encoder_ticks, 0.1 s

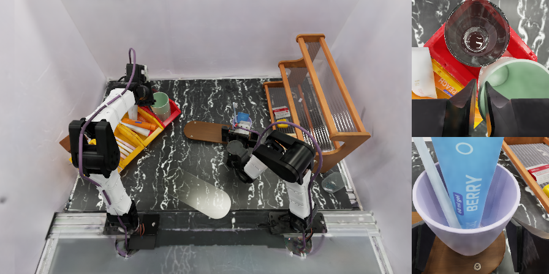R joints 47 117 35 77 61 2, 373 -127 72, 97 -25 -4, -25 -97 5, 89. L joints -4 110 89 -29 -4 -12, 491 269 131, 66 2 -75, 12 -99 8, 6. Camera -123 11 849, 51 2 -86, 0 -100 -2
2582,3381,2443,2921,2740,2071,89,2001,3297,3063,1719,1997,1912,6

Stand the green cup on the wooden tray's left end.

2597,3367,2435,2926,2763,2074,90,2002,3290,3081,1694,2004,1913,0
